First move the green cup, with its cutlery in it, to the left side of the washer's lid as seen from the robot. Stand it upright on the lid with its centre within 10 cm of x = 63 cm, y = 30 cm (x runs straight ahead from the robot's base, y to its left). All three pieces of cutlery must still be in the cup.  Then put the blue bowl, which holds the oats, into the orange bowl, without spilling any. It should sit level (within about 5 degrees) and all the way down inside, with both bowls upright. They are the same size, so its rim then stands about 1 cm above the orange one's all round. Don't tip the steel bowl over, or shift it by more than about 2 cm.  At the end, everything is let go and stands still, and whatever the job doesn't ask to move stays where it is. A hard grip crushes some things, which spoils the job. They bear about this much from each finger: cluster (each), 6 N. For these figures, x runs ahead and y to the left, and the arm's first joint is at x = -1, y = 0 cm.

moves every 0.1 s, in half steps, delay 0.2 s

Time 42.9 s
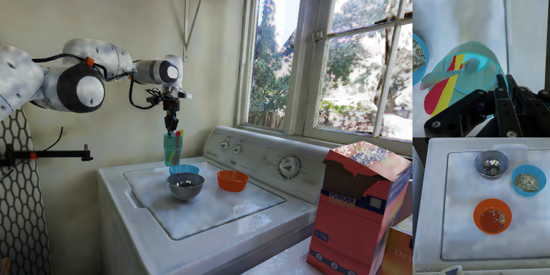C510 R456547488501600498454502589003e405501383

R502524496e492462483
R499520492
R497514488
R495512490
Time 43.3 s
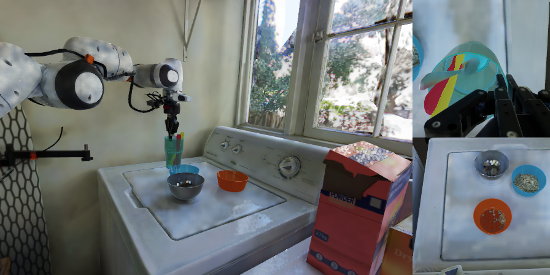C510 R456551489501600500454501589003e405499382

R495514494
R496510496
R498506496
R498506498500500500532
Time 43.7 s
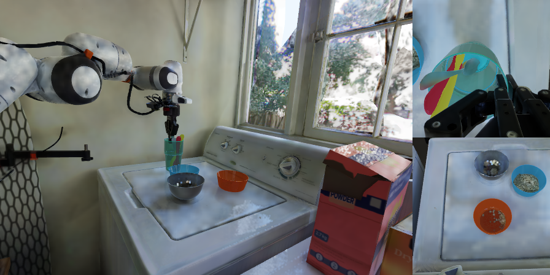C510 R456553488502600499454501589003e404496381

R498506498500500500532
R498506498498500500530
R498504498498500500521
R498502500500500500513
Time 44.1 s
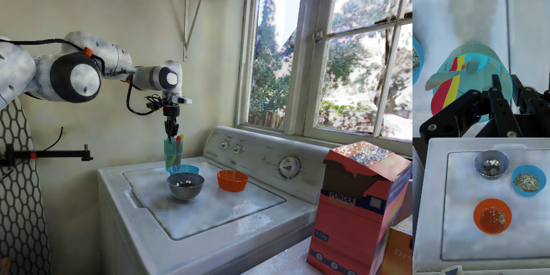C510 R456553488502600500454501589018e404495380

R498502500500500500505
hold
hold
hold
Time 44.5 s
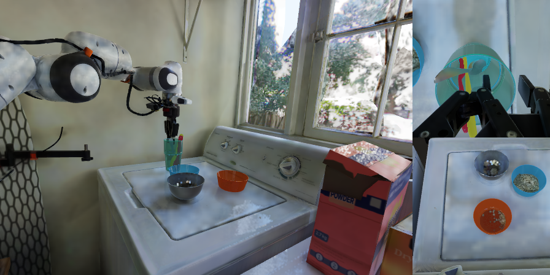C510 R456554488501600499454501589035e404495380

hold
hold
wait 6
R498484500502500500500
R496466498504500498500
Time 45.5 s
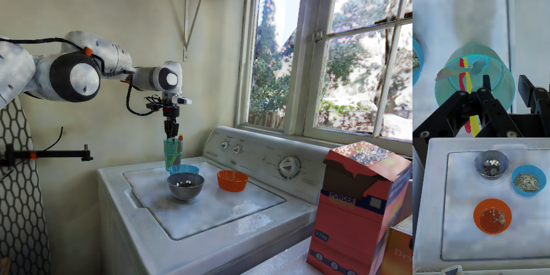C510 R456553488502600499454501589035e404494380

R494430499510500495500
R490400497514500495500
R490388481513494493500
R490390465513488491500
R494428444503474490490
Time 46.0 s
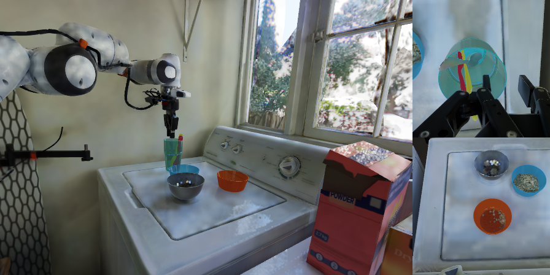C510 R456544489504600505453498588035e402490377

R499466428495460488490
R508496417489452487492
R515512410486448485500
R517516408484446485500
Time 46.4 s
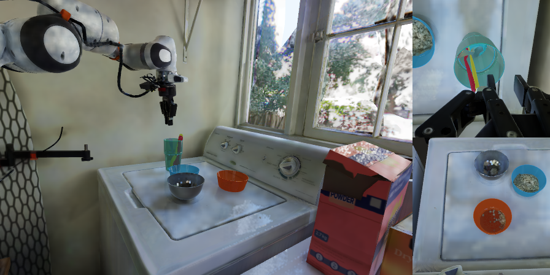C510 R454531483507599509443497582025e399478369

R515514406484444483500
R513510408486444483500
R511508412486444483500
R510512417486444483500
